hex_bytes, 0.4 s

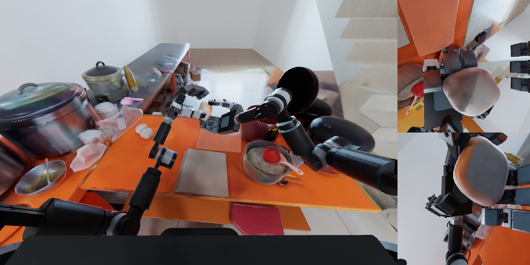R 38 355 584, -87 -49 4, 50 -87 4, 40, tips -106 -56 138, -124 -129 132, -94 -142 129, -56 -141 123. L 16 348 569, 87 49 -5, 3 5 100, 114, tips -111 43 144, -160 173 129, -135 196 129, -107 212 121. Base. Camera 686, 0 66 75, 100 0 0

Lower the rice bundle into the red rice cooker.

81D81071B859875808AA68008008008008008008008008008008008008FD80C52E83C899810001800800800800800800800800800800800800800800800
